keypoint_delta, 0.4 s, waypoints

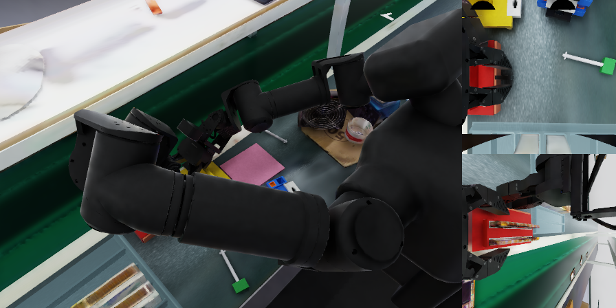R -182 818 539, -61 55 -57, -68 0 73, 75. L -149 842 461, 1 100 0, -74 0 -67, 35. Camera 862, 0 77 64, 100 0 0

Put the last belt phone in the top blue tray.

R513489511496501503502501497 L500481499503499504496499498
